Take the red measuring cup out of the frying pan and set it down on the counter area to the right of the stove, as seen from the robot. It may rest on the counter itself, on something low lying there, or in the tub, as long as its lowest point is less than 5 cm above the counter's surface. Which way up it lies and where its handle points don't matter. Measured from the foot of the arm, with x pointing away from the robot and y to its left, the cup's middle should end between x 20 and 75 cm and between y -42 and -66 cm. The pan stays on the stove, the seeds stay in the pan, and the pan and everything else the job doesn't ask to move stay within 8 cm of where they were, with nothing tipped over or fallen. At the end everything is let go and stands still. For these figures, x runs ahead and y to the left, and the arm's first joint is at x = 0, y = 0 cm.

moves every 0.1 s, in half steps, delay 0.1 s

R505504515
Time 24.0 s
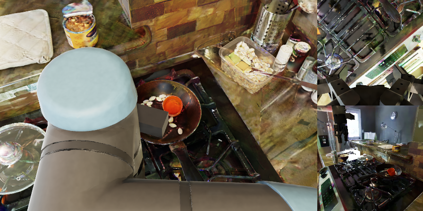C556 R490628289502600500595499468085

R509510533500502500500
R522522573
R530532600500504500500
R539540624498504500495
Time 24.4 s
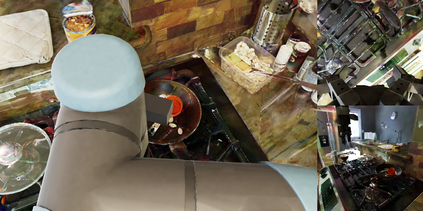C556 R493631300502600501594499467085

R540542628498506500495
R541544632498506502494
R541544632
R541546632498504502500
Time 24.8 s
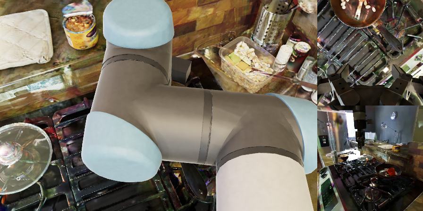C556 R501638323501600501593500463079

R541548630498506500500
R540556628498506500500
R539562624500506500500
R536572619
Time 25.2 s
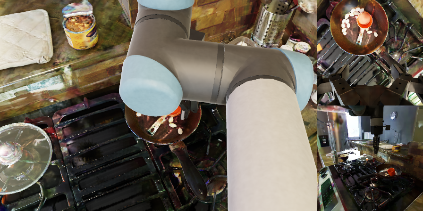C556 R508647347501600501592500460079

R535580611498506500500
R528580592
R524576573498504502500
R516556546
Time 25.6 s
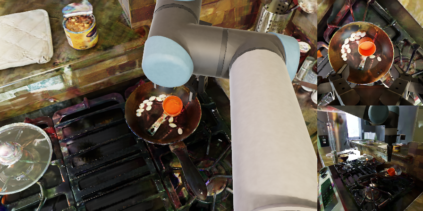C556 R513660365500600500591500458079

R510542528
R505522511
R501512504
R502506500
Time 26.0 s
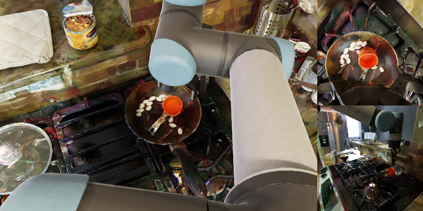C556 R514665369500600501591500458079

R502506500
R500506498
R500506498
R500504498
R500504498
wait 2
R498516498
R494528499
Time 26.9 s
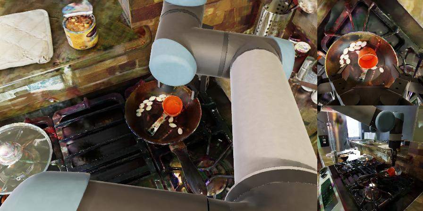C556 R515666369500600500591500458079

R492556500500498500500
R490572500
R492574500500496500500
R494564499
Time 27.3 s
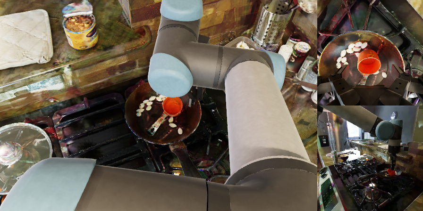C556 R513677369500600500591500459079

R498544498
R498532498
R500514498
R500510498
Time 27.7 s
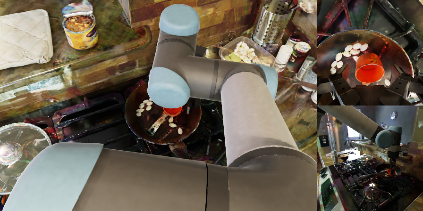C556 R513683369500600500591500459079

R500506498500500500460
R498504498500500500460
R498502498500500500460
R500502498498500500460
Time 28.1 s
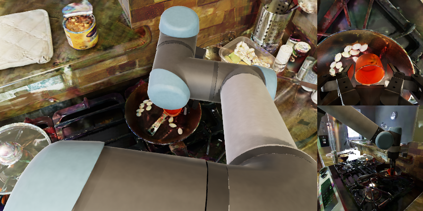C556 R513683369500600501591500459050

R500502498498500500460
R500500498500500500460
R500500500500500500460
hold
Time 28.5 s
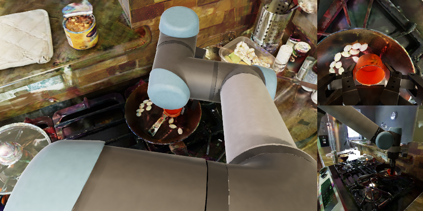C556 R513684369500600500591500459049

hold
hold
hold
R500488500
R500478500
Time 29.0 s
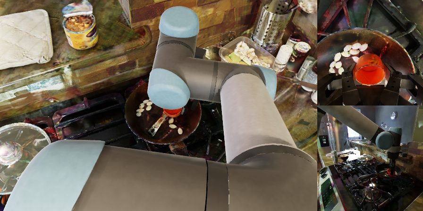C556 R513684369500600500591500459049

R500450500
R500428502
R511406504
R521400504
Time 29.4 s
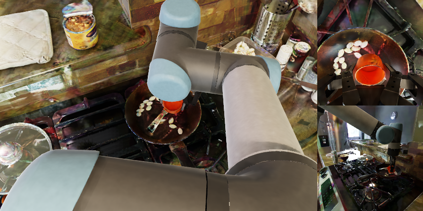C556 R513674368499600498591500459049

R529422504
R531450503
R523478503
R511482504
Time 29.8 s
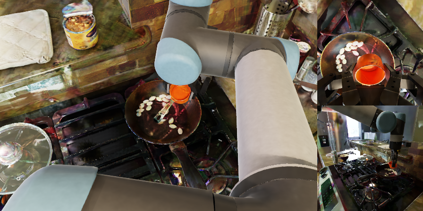C556 R518666368499600498591500459049

R503486503
R500486502
R502486502
R500486502
R500490502
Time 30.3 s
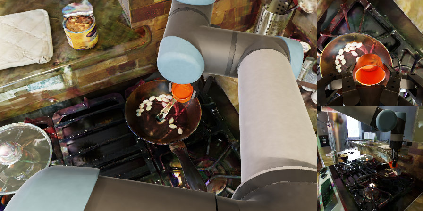C556 R518665369500600499591500459049

R500494502
hold
hold
hold
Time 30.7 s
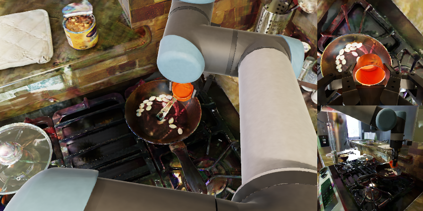C556 R518664369500600500591500459049

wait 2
R518500498500494500490
R534502499500488500490
R577504496500482500490
R605506493500480500490
R633508491500478500490
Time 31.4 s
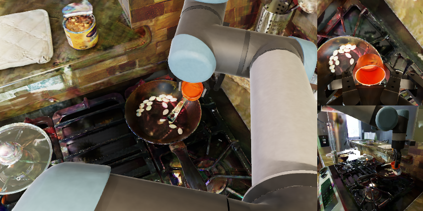C556 R530664368500600500595500468049

R637510491500476500490
R641512492500474500490
R642514494500474500490
R642520494498474500490
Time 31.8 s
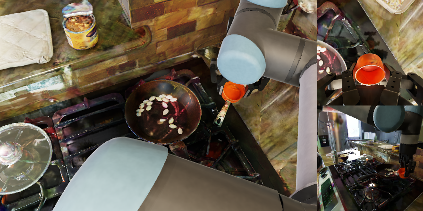C556 R555664367500600501599500484049

R640528494498474500490
R630556494498476500490
R622580494498478500490
R591612494498484500490
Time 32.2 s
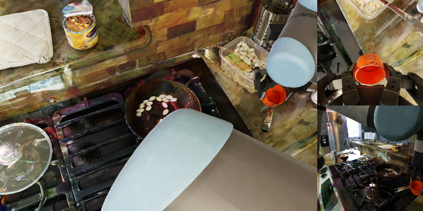C556 R579671366500600501600500499049

R569628495498488500490
R534626497498494500490
R518614496
R501584496
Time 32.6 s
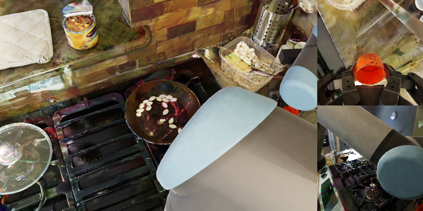C556 R589689366501600501600499504049

R499564494
R496538493
R496528493
R496518493
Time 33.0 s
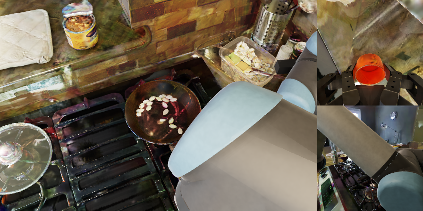C556 R589695366501600501600499504049

R496518493
R497518495
R499512496
R500506498
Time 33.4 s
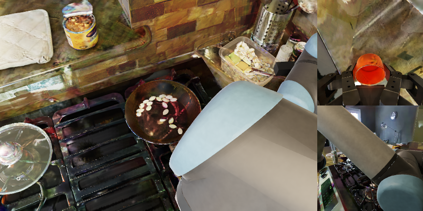C556 R589697366500600500600500504049

hold
R500504498
R500506498
R500506500
R500506500
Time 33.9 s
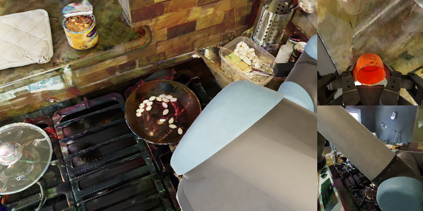C556 R589698365500600500600500504049

R500506500
R500506500
R500506502
R500506500
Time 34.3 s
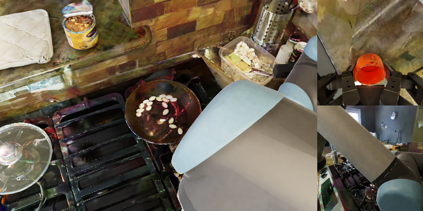C556 R589699365500600500600500504049

R500506500
R500506502
R500500500
hold
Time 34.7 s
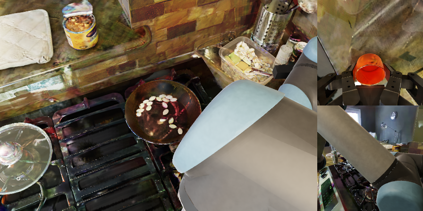C556 R589700365500600500600500504049

R500498500
R500496500
hold
hold
R500496502500500500527
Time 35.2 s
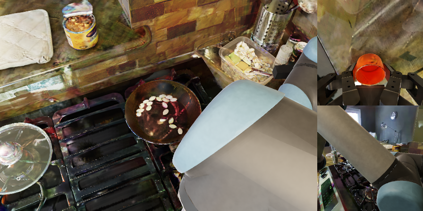C556 R589700365500600500600500504049

R500496502500500500527
R500494502500500500527
R500494502502500500522
R500474502502500500509
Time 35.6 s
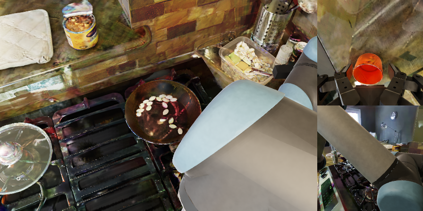C556 R589699365500600499600500504076

R500454502
R500412502
R500386502
R502388502
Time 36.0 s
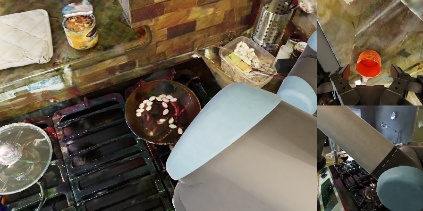C556 R588688365500600500600500504076

R502412502
R503452503
R501474504
R500490502
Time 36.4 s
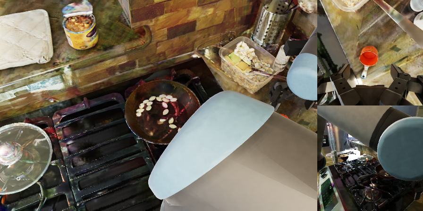C556 R589678365500600500600500504076

R500492502
R500492502
R500492502
R500494502
R500496502
hold
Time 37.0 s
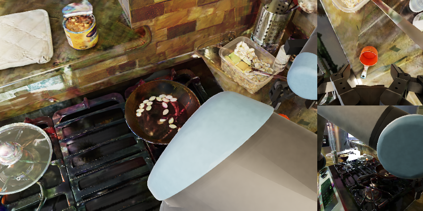C556 R589677365500600500600500504076

hold
hold
hold
hold
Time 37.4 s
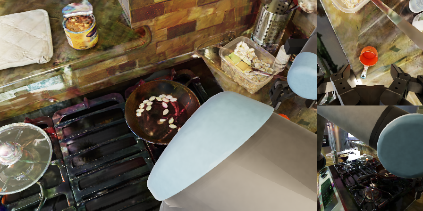C556 R589677365500600500600500504076

hold
hold
hold
hold
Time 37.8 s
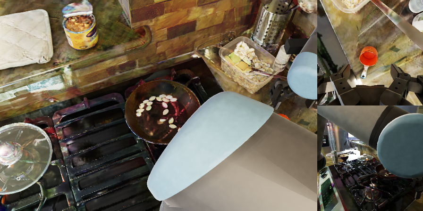C556 R589677365500600500600500504076

hold
hold
hold
hold
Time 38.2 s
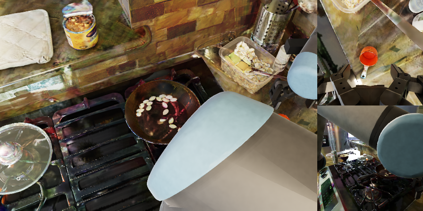C556 R589677365500600500600500504076

done
